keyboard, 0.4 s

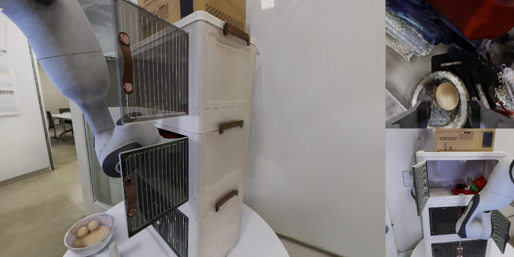R -61 286 535, 39 81 44, 92 -38 -12, 41. Camera 629, 0 20 98, 100 -1 0

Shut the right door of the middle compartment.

> a24 r12 s22 q3 l2 z2
